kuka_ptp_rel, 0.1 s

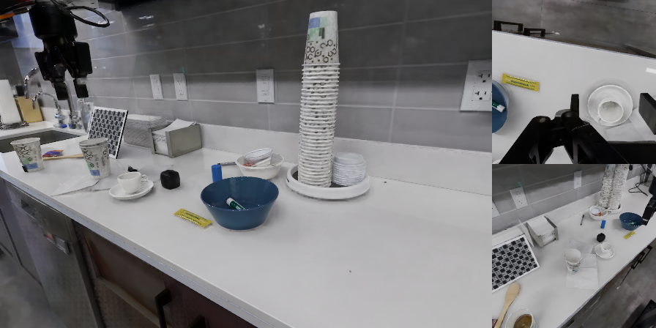R joints 4 -23 10 -130 -1 103 3, 403 94 293, -4 -9 -99, -20 98 -9, 62. Camera 140 -564 334, 75 57 -34, 59 -80 -5

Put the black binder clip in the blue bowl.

PTP_REL {A1 0.13, A2 2.55, A3 0.63, A4 1.72, A5 0.04, A6 0.40, A7 1.49}
GRIP(61.4)
